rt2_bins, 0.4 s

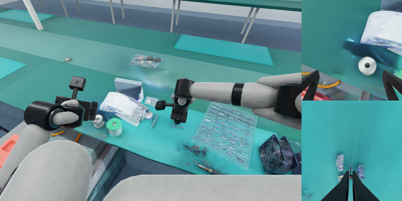R 489 -66 21, 0 0 -100, 96 -28 1, 5. L 454 330 166, 73 14 -66, -2 -97 -23, 89. Base. Camera 64 63 599, 70 0 -71, 0 -100 0

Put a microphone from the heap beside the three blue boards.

0 126 124 126 128 128 128 250 128 128 128 128 128 128 3 128 128 128
